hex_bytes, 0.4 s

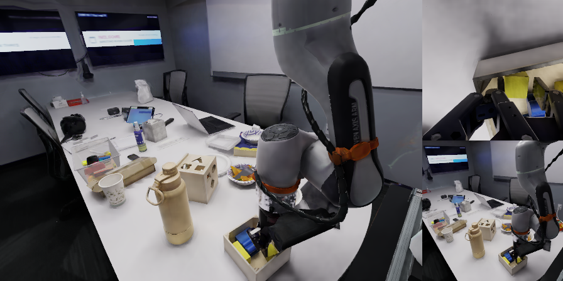R 120 498 346, 0 100 -1, -94 -1 -33, 38. Camera 543, -4 42 91, 100 9 0

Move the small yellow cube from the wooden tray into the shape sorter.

7FB7F7873800800800907
